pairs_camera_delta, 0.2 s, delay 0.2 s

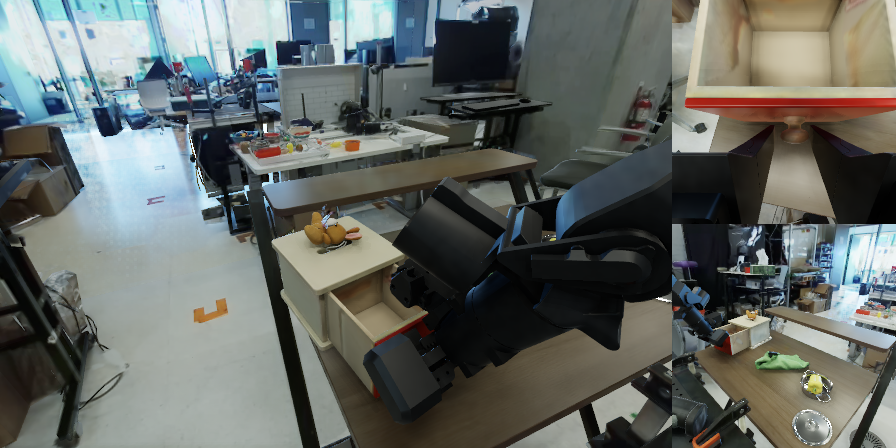R 101 155 370, -23 58 78, 85 -28 46, 31. Camera 365, -4 -89 -46

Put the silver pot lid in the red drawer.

position x=+4 y=-4 z=-8 rotation rx=+0.1 ry=+0.0 rz=+0.1 grip=+1
